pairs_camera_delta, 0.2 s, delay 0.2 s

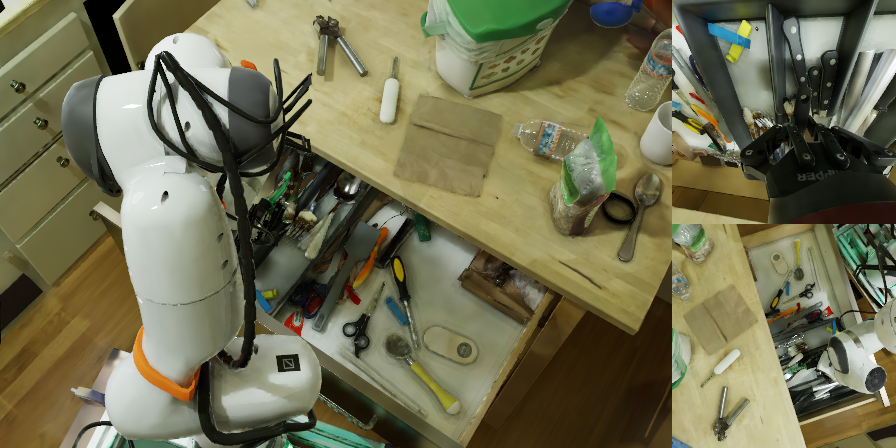R -172 -14 1352, 24 37 90, -81 -44 39, 26. Camera 1032, 0 -51 -86

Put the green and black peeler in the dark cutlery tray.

position x=-9 y=+7 z=+10 rotation rx=+0.3 ry=-1.2 rz=+0.0 grip=-26
